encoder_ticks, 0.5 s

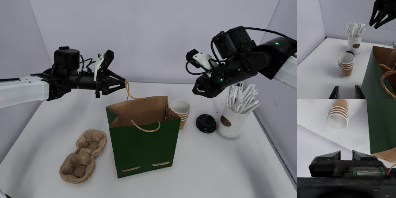R joints 37 91 100 -59 0 -7, 332 -151 306, 50 37 -78, -68 73 -9, 22. L joints -22 95 70 7 52 15, 375 102 289, 23 -95 -21, -97 -24 0, 22. Camera -149 14 676, 75 -1 -66, 2 -100 3
2464,3085,3181,1373,2053,1966,22,1798,3132,2840,2125,2643,2216,22

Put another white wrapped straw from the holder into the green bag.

2374,3114,3177,1334,2167,2032,22,1798,3132,2840,2125,2643,2216,22
